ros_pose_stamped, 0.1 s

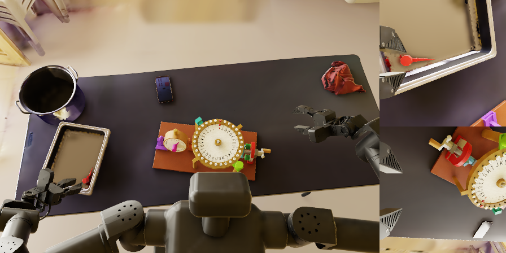R 445 -368 253, 42 43 -80, 79 27 55, 60. L 207 580 94, 45 -29 -84, -44 -89 8, 32. Camera -47 52 1351, 39 2 -92, 1 -100 -2
right_pose: {position: {x: 0.4452, y: -0.3682, z: 0.2532}, orientation: {x: 0.520, y: 0.794, z: 0.309, w: 0.061}}
right_gripper: {position: 0.0596}
left_pose: {position: {x: 0.2074, y: 0.5798, z: 0.0942}, orientation: {x: 0.937, y: -0.207, z: 0.261, w: 0.099}}
left_gripper: {position: 0.0322}

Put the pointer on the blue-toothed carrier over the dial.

right_pose: {position: {x: 0.4452, y: -0.3682, z: 0.2533}, orientation: {x: 0.520, y: 0.794, z: 0.309, w: 0.061}}
right_gripper: {position: 0.0604}
left_pose: {position: {x: 0.2066, y: 0.5872, z: 0.0863}, orientation: {x: 0.940, y: -0.188, z: 0.265, w: 0.103}}
left_gripper: {position: 0.0310}
